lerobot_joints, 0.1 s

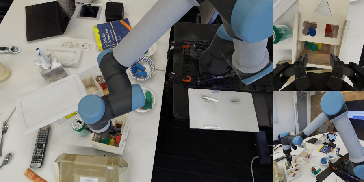R joints -153 -57 101 -133 -90 118, 487 394 187, -1 -1 -100, -100 3 1, 50. Camera 353 583 964, 3 -45 -89, -100 -7 0
{"j1.pos": -153.4, "j2.pos": -57.1, "j3.pos": 100.7, "j4.pos": -133.0, "j5.pos": -89.9, "j6.pos": 118.0, "grip.pos": 59}

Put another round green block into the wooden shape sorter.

{"j1.pos": -153.5, "j2.pos": -57.6, "j3.pos": 100.5, "j4.pos": -132.8, "j5.pos": -89.8, "j6.pos": 117.9, "grip.pos": 59}
